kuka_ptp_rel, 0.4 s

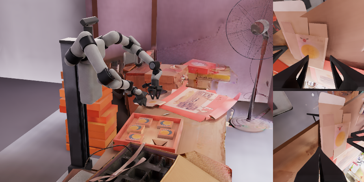R joints -47 17 -93 -99 -44 18 -35, 316 155 22, 21 48 -85, 31 79 53, 0. L joints -26 74 -44 -108 -109 -51 7, 357 279 37, 12 -30 -95, 35 90 -24, 57. Camera 906 -1661 824, -32 88 -34, 94 34 0

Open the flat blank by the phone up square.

R: PTP_REL {A1 0.45, A2 -0.46, A3 0.00, A4 0.77, A5 -0.25, A6 -0.12, A7 0.19}
L: PTP_REL {A1 1.06, A2 -1.06, A3 -0.48, A4 -0.21, A5 0.18, A6 0.78, A7 -1.96}
L: GRIP(58.3)
